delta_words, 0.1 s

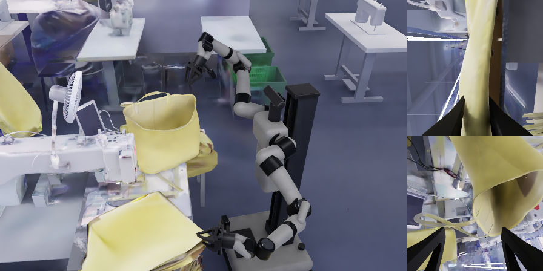R -74 773 1598, -50 78 -37, 33 -23 -92, 59. L -18 1075 895, -99 1 17, 1 100 0, 20. Base. Camera 1517, 0 56 83, 100 0 0

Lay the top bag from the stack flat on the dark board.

R right 0 open 1 L up 1 away 1 tipleft 1 close 20 B500500500
